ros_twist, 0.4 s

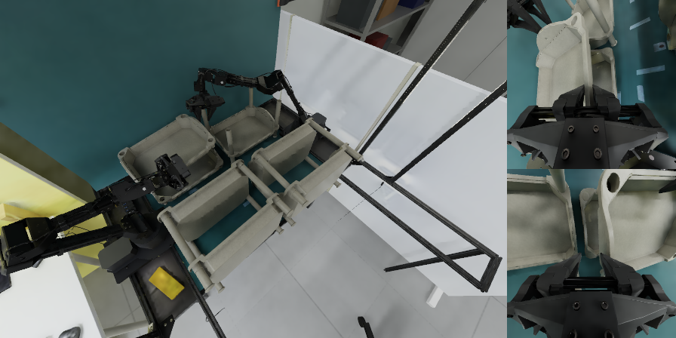R 256 8 241, -8 26 -96, 0 96 26, 40. L 109 211 188, 46 -68 -58, -81 -4 -59, 16. Camera -451 275 867, 43 -36 -83, -63 -77 0

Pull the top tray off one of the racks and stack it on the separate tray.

right_twist: {linear: {x: 0.002, y: -0.002, z: -0.002}, angular: {x: 0.00, y: 0.00, z: -0.01}}
right_gripper: {position: 0.042}
left_twist: {linear: {x: 0.000, y: 0.001, z: 0.000}, angular: {x: -0.01, y: -0.01, z: 0.01}}
left_gripper: {position: 0.000}
